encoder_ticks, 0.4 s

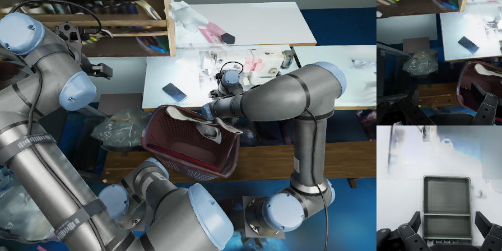R joints -62 -126 -109 -16 82 21, 652 -132 14, 34 3 -94, 9 -100 0, 88. L joints -44 -54 -110 -84 71 40, 375 363 472, 48 3 -88, 3 -100 -2, 88. Camera -83 22 978, 48 3 -87, 5 -100 0
1343,610,804,1866,2984,2284,88,1546,1432,801,1093,2860,2500,88

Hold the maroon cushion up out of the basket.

1346,651,793,1837,2983,2286,88,1546,1432,801,1093,2860,2500,88
